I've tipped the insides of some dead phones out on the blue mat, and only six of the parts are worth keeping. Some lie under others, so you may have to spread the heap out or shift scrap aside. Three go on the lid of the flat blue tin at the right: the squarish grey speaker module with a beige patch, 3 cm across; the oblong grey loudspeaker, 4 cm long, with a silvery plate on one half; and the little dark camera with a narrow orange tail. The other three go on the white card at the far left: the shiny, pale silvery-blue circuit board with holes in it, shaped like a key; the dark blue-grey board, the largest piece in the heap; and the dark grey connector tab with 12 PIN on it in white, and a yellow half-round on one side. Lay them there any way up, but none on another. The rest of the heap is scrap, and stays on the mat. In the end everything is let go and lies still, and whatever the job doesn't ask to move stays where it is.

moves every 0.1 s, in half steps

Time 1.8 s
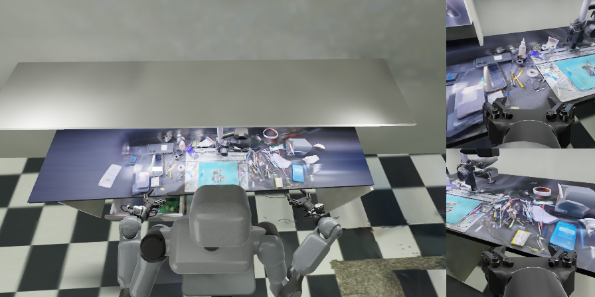C561 R600818352467560573592502540090e567798231 L407816353526556579595500468090e403773209

L508500513496498501500
L515498526491498503500
L535492547488500505500e351452564
L546492561486498504500e268382608
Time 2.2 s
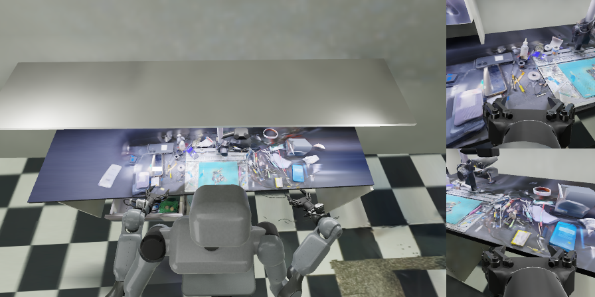C561 R600818352467560573592502540090e567798231 L410815360523560577596500472090e388771219

L577506562479500506500e257376680
L597510571477500507500e299412746
L618510565476500509500e346424791
L624510552477500512500e433522768
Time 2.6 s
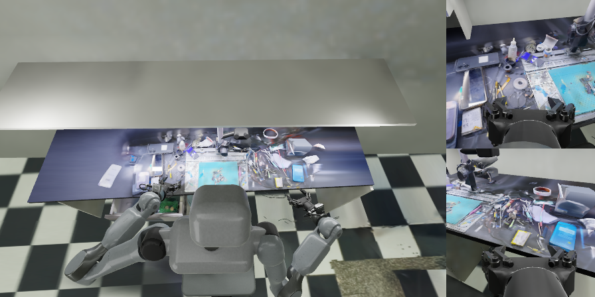C561 R600818352467560573592502540090e567798231 L428815372522569569596497473090e356759256

L620516524475498513500e498572737
L640518509475498513500e539600737
L661516495475502513500e581624738
L678516483474506515500e605606750
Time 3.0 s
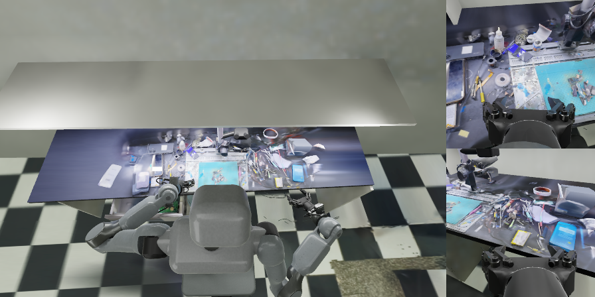C561 R600818352467560573592502540090e567798231 L447819373516579559598496480090e361771289

L680510482477508514500e589484793
L657510489482506509500e577362798
L615516501483500513500e587342753
L598520508482496515500e611364704
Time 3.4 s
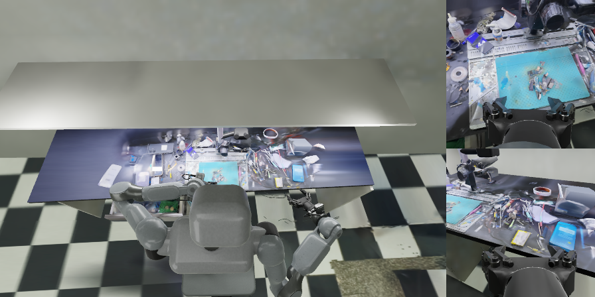C561 R600818352467560573592502540090e567798231 L478822369515588546597495478090e377762334

L566512523487496513500e597414624
L550508522489498507500
L533506515492498504500
L522504509493498502500
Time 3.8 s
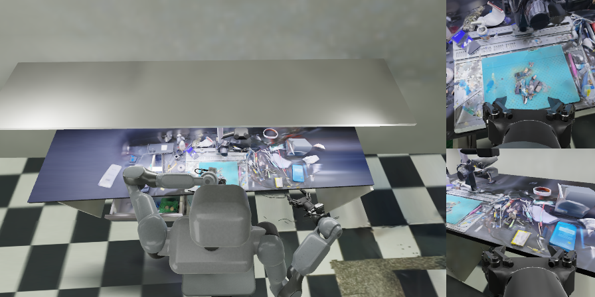C561 R600818352467560573592502540090e567798231 L487823371510591539598498480090e391752349

L508500507e517466520
L504498508e508464515
L498498506
hold
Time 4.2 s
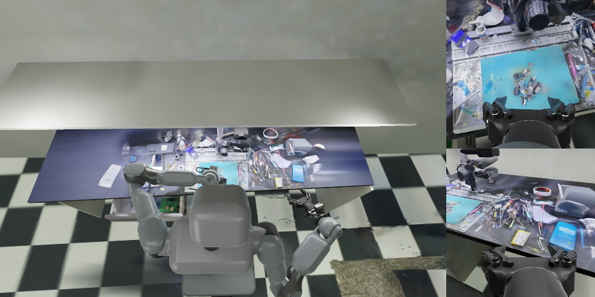C561 R600818352467560573592502540090e567798231 L488823372509592538598498480090e393748351

hold
hold
L503522543493520502460
L506546586486540504460
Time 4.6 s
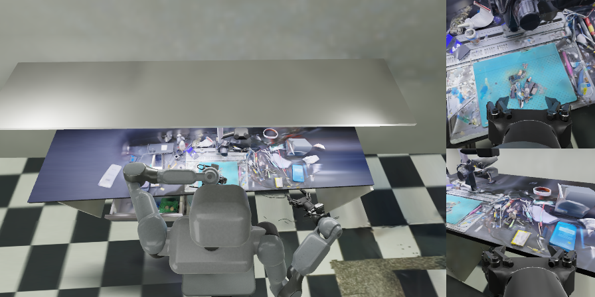C561 R600818352467560573592502540090e567798231 L490826376514593533595497468070e393747352

L490544596487534506460
L488534576489526507460e515456518
L495516541494514504468e515460518
L491504522501502504480
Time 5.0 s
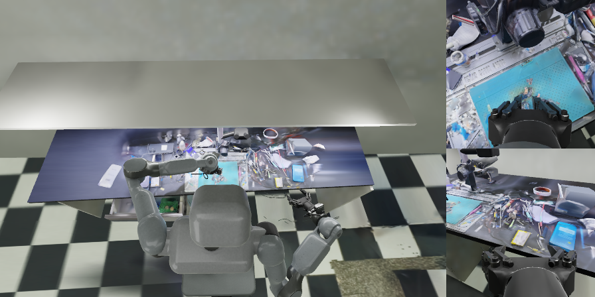C561 R600818352467560573592502540090e567798231 L488831388515596525589498454021e394742354

L497502501500500500493
hold
hold
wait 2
L503510509500502500500
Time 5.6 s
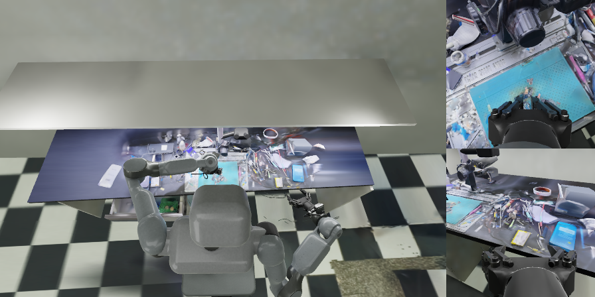C561 R600818352467560573592502540090e567798231 L488832389516596525589498454018e394741354

L507518517500506500500
L508524515500508500500e519478512
L505526510499508502500e519466514
L496518511501506503500
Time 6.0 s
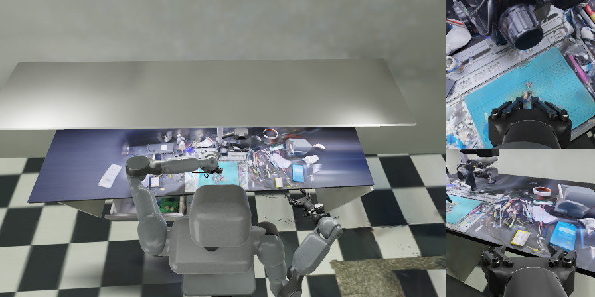C561 R600818352467560573592502540090e567798231 L490836391517596524586497449018e397738356

L498516506502506501500
L497512501e512466508
L498510499499504502500e515452511
L496500505501504503489
